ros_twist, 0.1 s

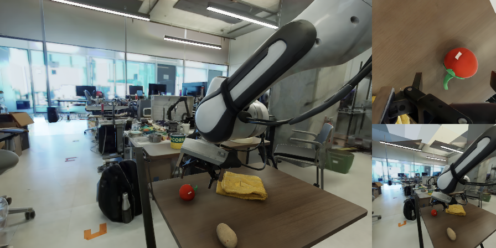R 752 265 70, 26 9 -96, 57 79 23, 89. Camera 263 526 361, 90 -40 -17, -40 -92 4

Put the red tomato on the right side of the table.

twist: {linear: {x: 0.000, y: 0.000, z: 0.000}, angular: {x: 0.00, y: 0.00, z: 0.00}}
gripper: {position: 0.089}
